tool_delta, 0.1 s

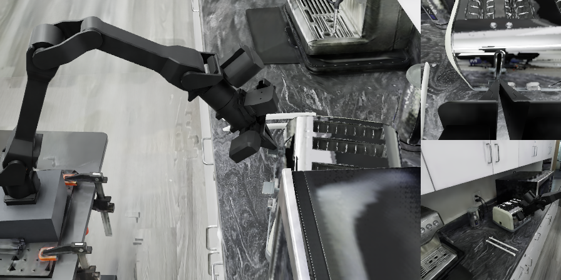R 125 729 780, 69 72 -12, -16 -1 -99, 0. Camera 864, 0 68 74, 100 0 0

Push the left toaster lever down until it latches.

R490500510500500501501
